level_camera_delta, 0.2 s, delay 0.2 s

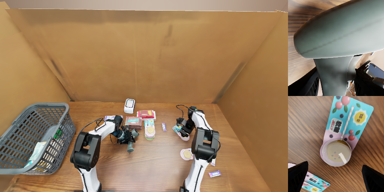R 342 844 442, 1 100 1, 67 -2 74, 87. L -87 833 356, 62 77 -14, 79 -60 15, 50. Camera 913, 1 71 71, 100 -1 0

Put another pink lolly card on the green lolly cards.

R504511496497502501501 L500500500500500500493
